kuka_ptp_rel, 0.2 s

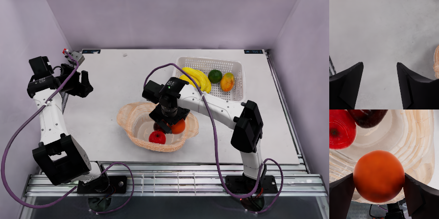R joints 59 113 108 -78 9 13, 208 2 149, 19 1 -98, 70 -70 13, 74. L joints 26 77 74 -45 38 35, 340 369 240, 74 -34 -59, -41 -91 0, 59. Camera -204 30 933, 52 2 -85, 0 -100 -2

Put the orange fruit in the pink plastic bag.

R: PTP_REL {A1 0.21, A2 0.65, A3 -3.58, A4 3.95, A5 0.04, A6 0.20}
R: GRIP(48.3)
L: GRIP(58.9)
